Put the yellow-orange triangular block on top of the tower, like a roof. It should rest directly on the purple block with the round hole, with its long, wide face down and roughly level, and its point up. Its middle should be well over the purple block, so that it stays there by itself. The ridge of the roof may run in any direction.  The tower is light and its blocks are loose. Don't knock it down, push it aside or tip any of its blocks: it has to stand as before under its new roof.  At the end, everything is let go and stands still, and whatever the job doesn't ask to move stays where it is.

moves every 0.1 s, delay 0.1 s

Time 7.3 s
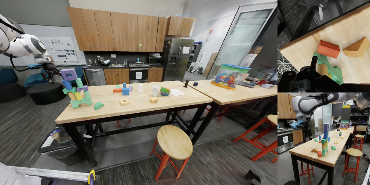C530 R327572409522597493528500596084e369490309

R501497507500504499500
R501496505
R501495504
R501495503
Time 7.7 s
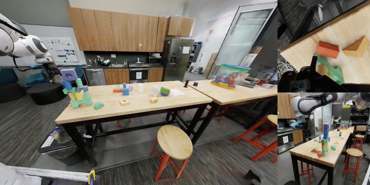C530 R327573410522597493531500595084e369491311

R501495503
R501496502
R500498502
hold
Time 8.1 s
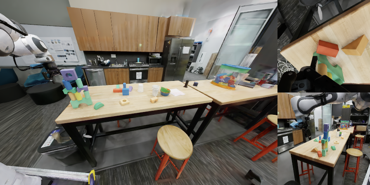C530 R327572410523597492532500595084e369491311

hold
hold
hold
hold
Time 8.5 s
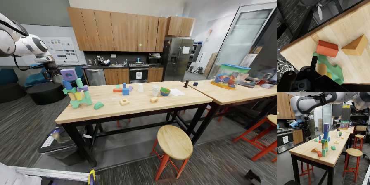C530 R327572411523597492533500595084e368492312

hold
R507503508501508499500
R513507516501517499500
R522514523502522499500
R527521528502524500500
R522520524501519500500
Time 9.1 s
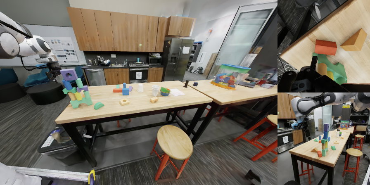C530 R331573414523597490547497588084e369494314

R522523522501519500500
R523524521502520499500
R519519517502517499500e496511512
R521522517502518499500e496510511
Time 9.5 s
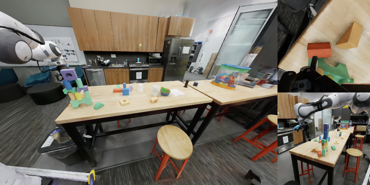C530 R340581420523596486564496577084e370498320

R520524516503519500500
R514521514503517502500
R513523512503517503500
R511523510503516503500
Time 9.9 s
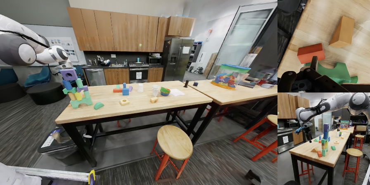C530 R348587424524596484576492565084e369501323

R509521509503514503500
R506518507502512502500
R503514506502510502500
R501512505502510502500
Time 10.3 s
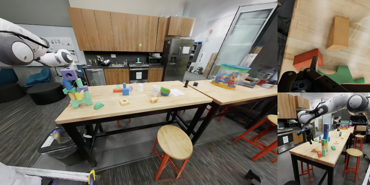C530 R353593425522596481584491554084e365503324

R500512505503510502500
R500511505503510502500
R501512504503510502500
R502513503502510502500
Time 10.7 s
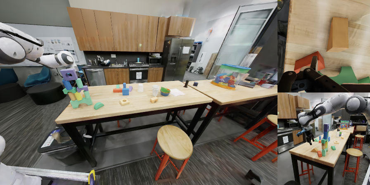C530 R354596426522596480588489546084e359504324

R503514503502510502500
R503512504502508503500
R502509504502505503500
R501506504502503503500
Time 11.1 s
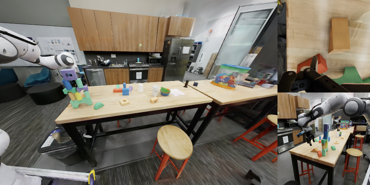C530 R354598425522595479591488539084e353505324

R501505504502503503500
R501504504502503504500
R501505504502503504500
R502504503502502503500
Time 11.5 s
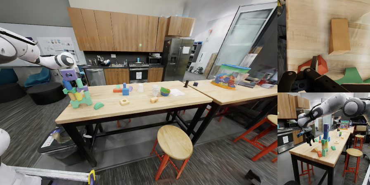C530 R354598426521596480592488538084e352505324

R502504501
R501503499
R500502498
R500500498
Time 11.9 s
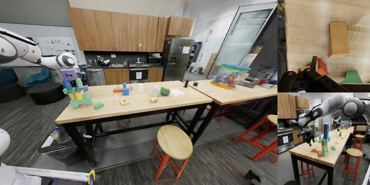C530 R354599427519596481593489536084e353506324

R500499498
R500499498
R500498498
R499498498
R499498498
R499498498
R499498498
R499498498
hold
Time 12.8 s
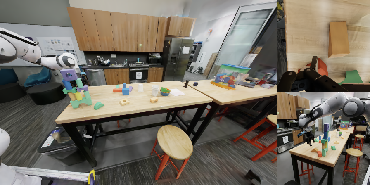C530 R354599427518596481593489536084e353505324

hold
hold
hold
hold
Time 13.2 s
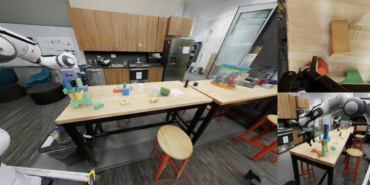C530 R354599426518596481593490536084e353505323

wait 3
R504514498
R508525495
R508525494
R508527493e488506501
R507525495499501499500e484507501
